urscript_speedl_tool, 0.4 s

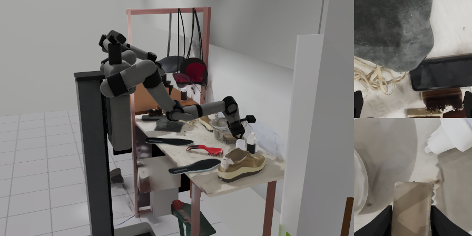R 329 750 1770, 28 87 41, 26 35 -90, 33. L -93 637 2159, 0 100 0, -99 0 13, 89. Camera 837, 0 34 94, 100 0 0

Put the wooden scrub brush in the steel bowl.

speedl(in_tool([0.068, -0.109, -0.045, 0.09, 0.12, -0.35]), a=5) # right
rq_move(255) # right
speedl(in_tool([0.000, 0.000, 0.000, 0.00, 0.00, 0.00]), a=5) # left
rq_move(2) # left
